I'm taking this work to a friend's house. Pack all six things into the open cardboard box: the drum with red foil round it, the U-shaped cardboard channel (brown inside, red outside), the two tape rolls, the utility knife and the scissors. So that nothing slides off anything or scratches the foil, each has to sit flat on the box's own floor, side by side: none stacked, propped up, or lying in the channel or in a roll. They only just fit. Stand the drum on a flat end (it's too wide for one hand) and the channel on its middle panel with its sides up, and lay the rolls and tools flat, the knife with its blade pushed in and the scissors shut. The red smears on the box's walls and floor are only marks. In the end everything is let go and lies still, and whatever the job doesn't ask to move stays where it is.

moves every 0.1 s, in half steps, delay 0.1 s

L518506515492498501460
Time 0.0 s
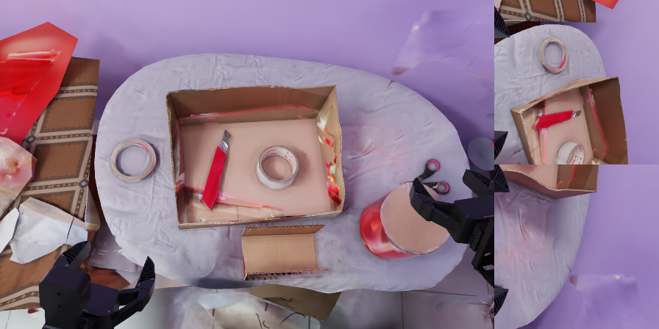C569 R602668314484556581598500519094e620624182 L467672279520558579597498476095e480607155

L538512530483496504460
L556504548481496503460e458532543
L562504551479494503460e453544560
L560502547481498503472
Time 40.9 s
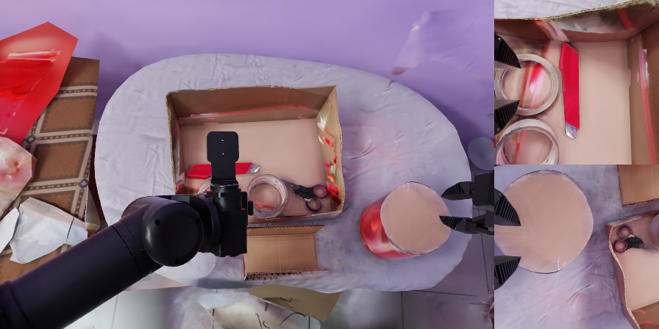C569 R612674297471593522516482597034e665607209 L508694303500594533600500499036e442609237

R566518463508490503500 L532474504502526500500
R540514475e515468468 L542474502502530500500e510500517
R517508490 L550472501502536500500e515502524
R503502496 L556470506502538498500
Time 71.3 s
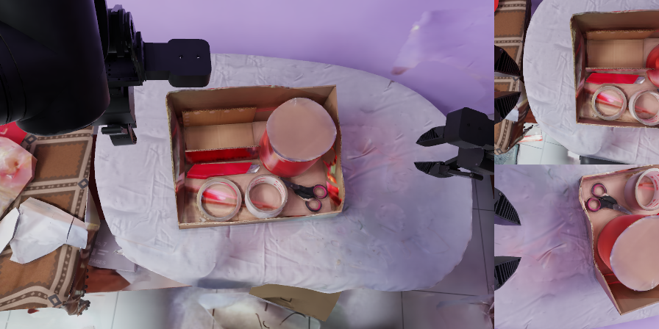C569 R599670323469592524515480597035e657614234 L470645316500600500512500401017e433543253

done
